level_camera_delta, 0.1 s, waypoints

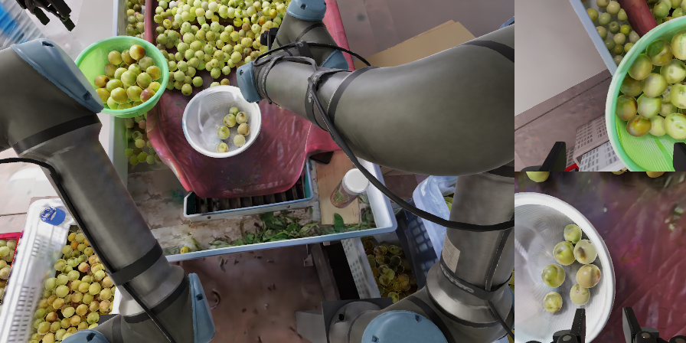R 22 737 553, -26 96 -1, 96 26 12, 35. L -528 600 687, 12 99 -5, 91 -13 -38, 88. Camera 915, 0 92 40, 100 0 0

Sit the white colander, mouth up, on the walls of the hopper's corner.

R501533498500500499500 L500501500500500501499
